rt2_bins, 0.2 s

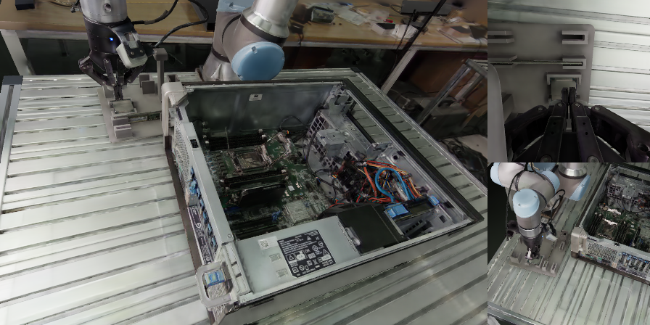R 120 -320 72, 0 -1 -100, 10 -100 1, 0. Camera 699 -318 486, -56 38 -73, 36 91 20

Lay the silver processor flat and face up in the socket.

0 128 128 128 128 128 128 255
